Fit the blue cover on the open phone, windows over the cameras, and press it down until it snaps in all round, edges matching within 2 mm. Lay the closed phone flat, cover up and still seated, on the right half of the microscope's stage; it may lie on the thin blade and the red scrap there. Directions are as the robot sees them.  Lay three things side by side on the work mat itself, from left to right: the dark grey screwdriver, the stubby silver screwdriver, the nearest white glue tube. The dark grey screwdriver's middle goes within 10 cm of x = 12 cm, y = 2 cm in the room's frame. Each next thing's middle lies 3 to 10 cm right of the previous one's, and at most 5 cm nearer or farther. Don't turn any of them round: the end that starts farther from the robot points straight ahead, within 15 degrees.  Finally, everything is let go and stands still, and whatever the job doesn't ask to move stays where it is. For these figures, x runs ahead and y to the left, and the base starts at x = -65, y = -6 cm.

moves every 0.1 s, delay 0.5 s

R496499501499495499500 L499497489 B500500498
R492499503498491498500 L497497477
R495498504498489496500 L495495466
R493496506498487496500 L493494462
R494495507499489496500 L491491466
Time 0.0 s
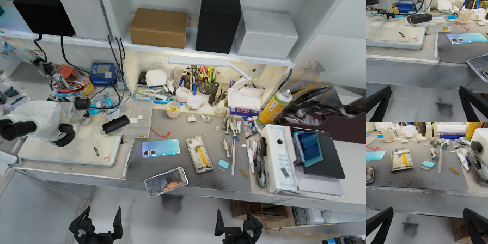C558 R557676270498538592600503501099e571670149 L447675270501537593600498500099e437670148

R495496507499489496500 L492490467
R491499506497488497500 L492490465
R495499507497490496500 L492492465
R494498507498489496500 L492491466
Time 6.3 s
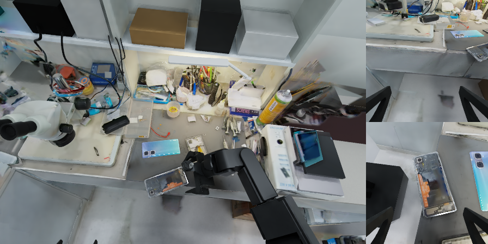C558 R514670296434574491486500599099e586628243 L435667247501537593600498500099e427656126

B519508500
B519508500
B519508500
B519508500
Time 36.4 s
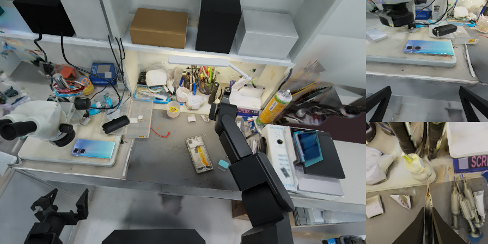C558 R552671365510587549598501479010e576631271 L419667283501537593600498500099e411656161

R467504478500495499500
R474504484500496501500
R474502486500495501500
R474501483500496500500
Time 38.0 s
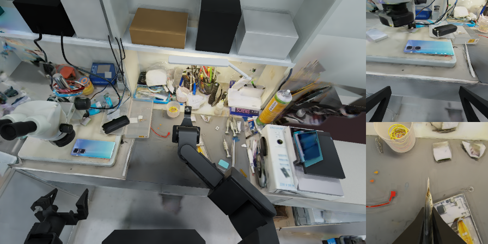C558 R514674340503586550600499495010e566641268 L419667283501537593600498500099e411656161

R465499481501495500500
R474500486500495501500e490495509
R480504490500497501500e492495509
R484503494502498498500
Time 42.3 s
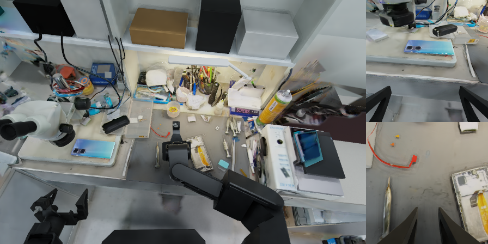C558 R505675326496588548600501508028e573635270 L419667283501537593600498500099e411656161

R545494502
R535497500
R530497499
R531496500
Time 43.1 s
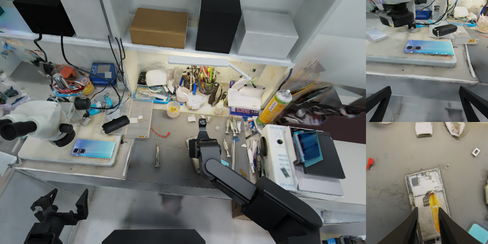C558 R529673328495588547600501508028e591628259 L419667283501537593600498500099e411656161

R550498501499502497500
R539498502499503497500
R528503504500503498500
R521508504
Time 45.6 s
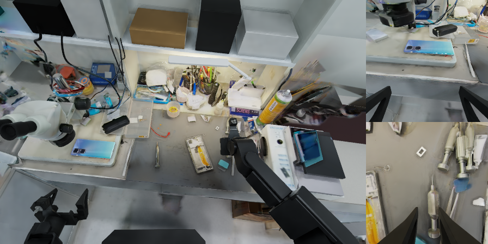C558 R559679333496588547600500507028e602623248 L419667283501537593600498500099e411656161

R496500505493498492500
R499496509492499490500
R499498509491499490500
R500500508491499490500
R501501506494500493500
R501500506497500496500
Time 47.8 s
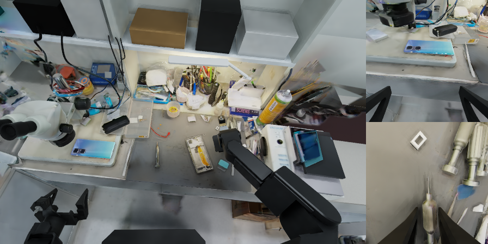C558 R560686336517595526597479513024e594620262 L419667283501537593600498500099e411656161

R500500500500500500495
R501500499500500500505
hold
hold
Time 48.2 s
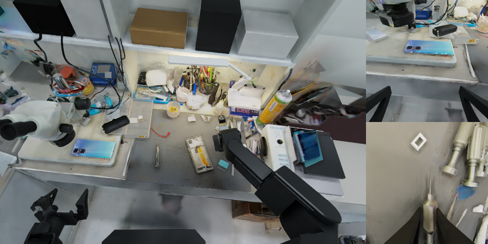C558 R560686336517595527597479513020e594620263 L419667283501537593600498500099e411656161

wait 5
R495492497
R487483494
R473480494
R466479496
R460486497501498501500
R452492497e480498523
R450495496501498501500e477497525
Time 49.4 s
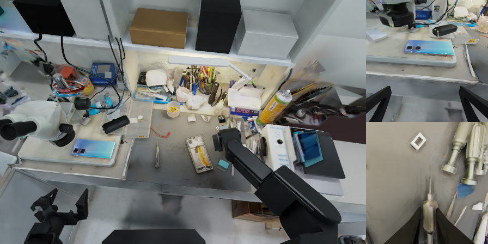C558 R558684335518595525597479511020e594620263 L419667283501537593600498500099e411656161

R455493497
R455494497
R455496495500499501500
R470496498e483490519
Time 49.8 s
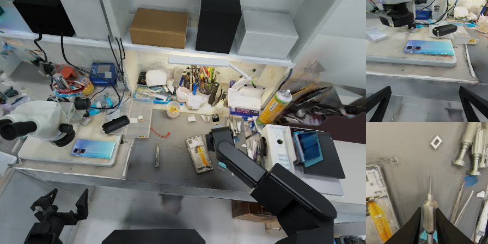C558 R547679332518595525597479509020e590620267 L419667283501537593600498500099e411656161

R469495500e482486521
R469491499
R456494496501498501500
R466498496
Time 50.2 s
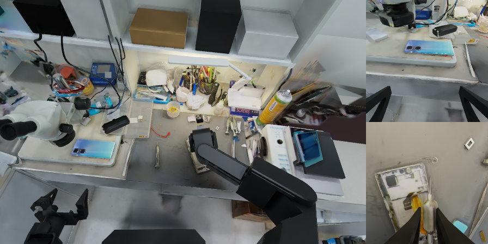C558 R532678329519595525597478508020e582619275 L419667283501537593600498500099e411656161

R471496498e477487519
R470495498501501499500e471482522
R458490499503498498500
R467495498
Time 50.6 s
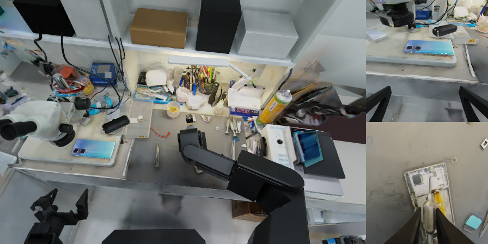C558 R520678328519595525597479507020e574617282 L419667283501537593600498500099e411656161

R478504498
R483507500e479494510
R478508499e474494511
R481500501
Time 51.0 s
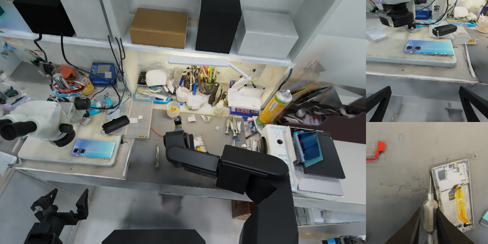C558 R508676326519595525598479506020e564615288 L419667283501537593600498500099e411656161

R491503504
R496508503
R494510501
R491512497e491502501
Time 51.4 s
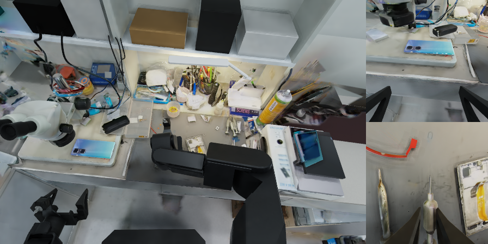C558 R500680324519595524597479507020e556615291 L419667283501537593600498500099e411656161

R493510497e492501502
R496506500
R496506502
R496507501
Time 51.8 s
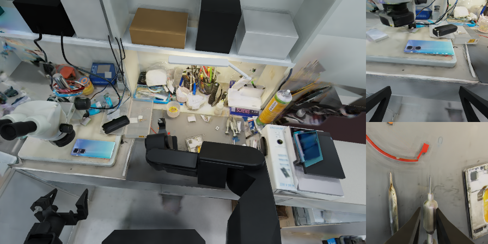C558 R499681326519594527597478507020e552615292 L419667283501537593600498500099e411656161

R495507498
R495504498
R495501500
R495500500500500501514
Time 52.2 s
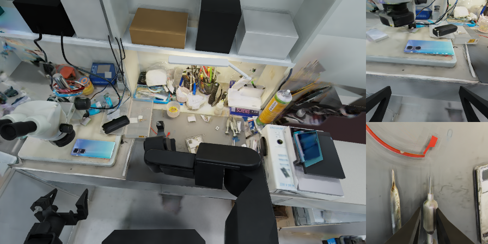C558 R498684326519595526597479507020e551616292 L419667283501537593600498500099e411656161

R495500500500500501514
R497501499500500501510
R499501499
hold
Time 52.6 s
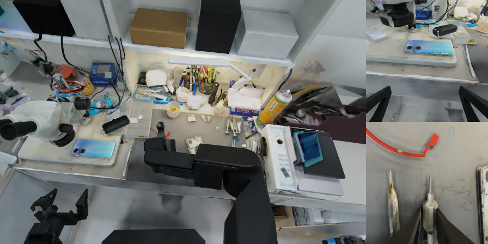C558 R498686325519595526597478507020e550617292 L419667283501537593600498500099e411656161

hold
hold
hold
hold
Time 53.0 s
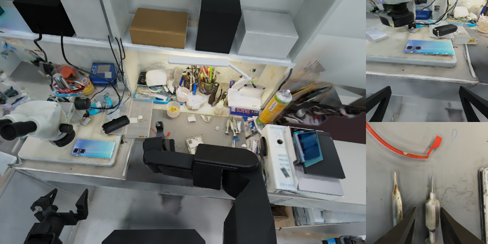C558 R497686325518595526598479507033e550617292 L419667283501537593600498500099e411656161

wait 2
R500487500
R500475500
R514467502501499501495
R530469501500500502495
R546484496498502501492
R548493496498502501495
R541494495498502502500
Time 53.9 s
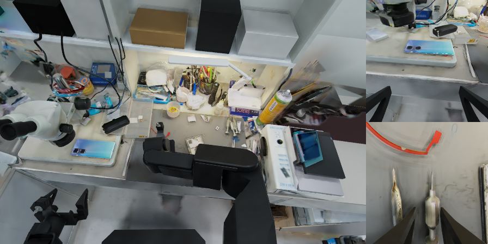C558 R496683324518595524598480506033e552615292 L419667283501537593600498500099e411656161

R527496496498502502500e526489492
R528499494498501502500e527489490
R534495496499500501500
R546493496498503501500
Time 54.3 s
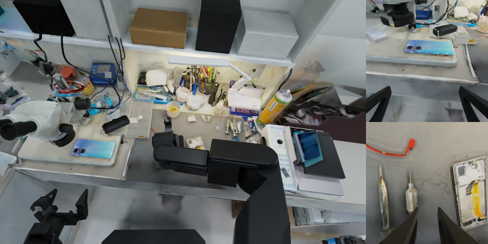C558 R508675324516596523598482507024e562609291 L419667283501537593600498500099e411656161

R533494499499503501500
R528496496499502502500
R531496494498501502500
R545497491497503502500
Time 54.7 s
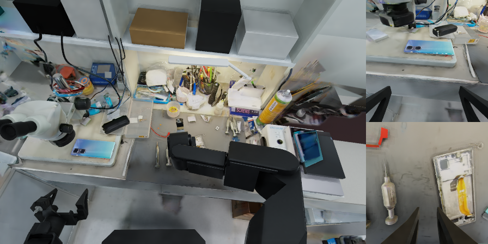C558 R518676322513597520599485507024e573607286 L419667283501537593600498500099e411656161

R534500493498503501500
R530499493499503501500
R531499492498501502500
R543498491497503502500
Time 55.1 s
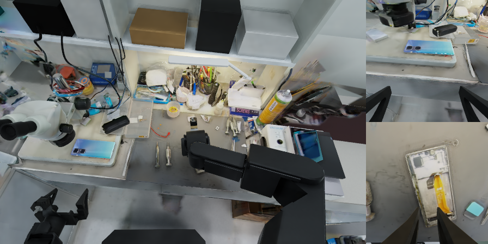C558 R529673322511598518599488506024e583604280 L419667283501537593600498500099e411656161

R535498494498504500500
R531499495498503500500
R534499494497501502500
R548498493498505501500
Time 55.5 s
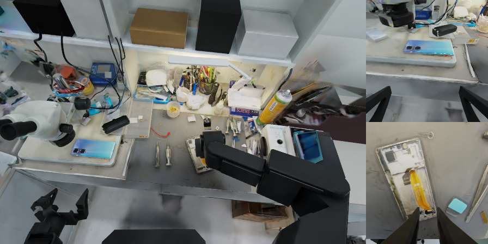C558 R540673320508598516599491506024e593602273 L419667283501537593600498500099e411656161

R539499495499506499500
R533500494498504500500
R534500493497502502500
R548498493497504501500
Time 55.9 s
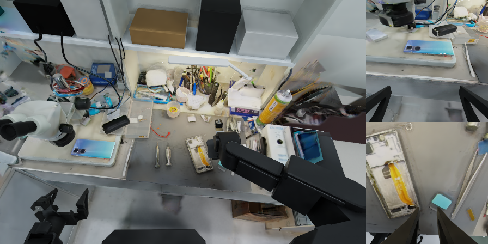C558 R550672319505599513600494507024e600599266 L419667283501537593600498500099e411656161

R539498495498505500500
R535499495498505500500
R534500493498502502500
R546499492498505501500
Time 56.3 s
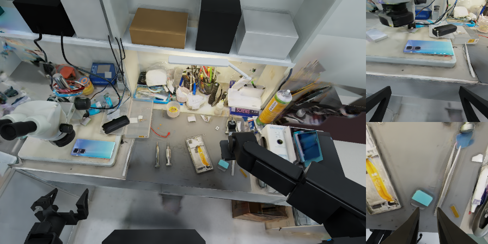C558 R561672317503599511600496505024e606596259 L419667283501537593600498500099e411656161

R539498493498506499500
R527506495498504499500
R518512496e503506493
R521514494498503501500e503506492
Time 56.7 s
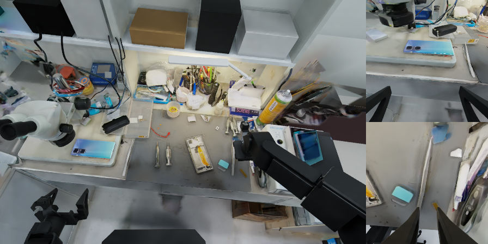C558 R573671316500600508600499505024e610593253 L419667283501537593600498500099e411656161

R518511496499503500500
R513507498500503500500
R508507498
R506509496
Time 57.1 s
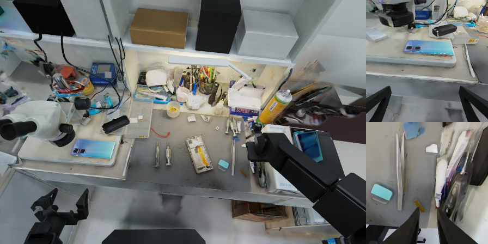C558 R583673315500600507600500502024e612592249 L419667283501537593600498500099e411656161

R504508497
R504508497
R502509498
R500508498
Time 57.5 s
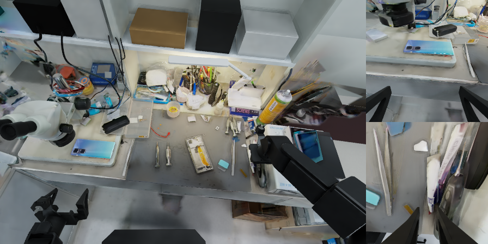C558 R586677315500600506600500501024e612594248 L419667283501537593600498500099e411656161

R498506498
R497504498
R498503498
R497502498
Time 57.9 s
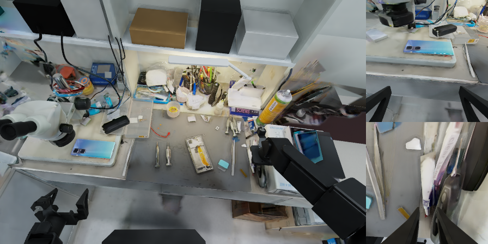C558 R588679315501600507600499499024e612595248 L419667283501537593600498500099e411656161

R497502498
R498502498
R499502499
hold
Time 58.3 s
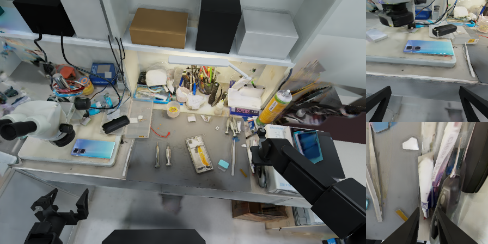C558 R588680315501600507600499499024e612595248 L419667283501537593600498500099e411656161

hold
hold
hold
R499503503499499500500
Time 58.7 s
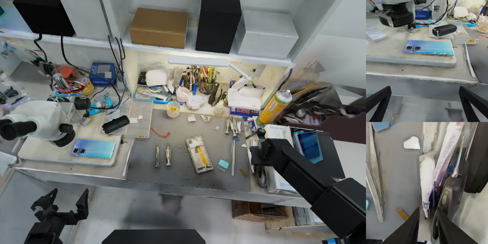C558 R588681315500600506600500499024e612595248 L419667283501537593600498500099e411656161

R498506506499498500500
R498509506
R500508504
R503506501
R502506500
R500506501
